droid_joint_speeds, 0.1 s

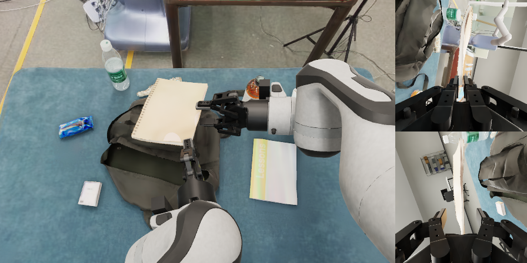R joints 14 9 -18 -131 87 102 -76, 536 -56 288, 15 96 -23, -31 -18 -93, 50. L joints -26 -17 -21 -152 99 133 81, 439 -19 309, 94 13 -33, 30 19 93, 8. Camera 243 -37 876, 39 0 -92, -1 -100 0

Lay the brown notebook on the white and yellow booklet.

[0.03, 0.02, 0.04, 0.01, 0.07, 0.06, 0.03, 0.41, 0.00, 0.00, 0.00, 0.00, 0.00, 0.00, 0.00, 1.00]
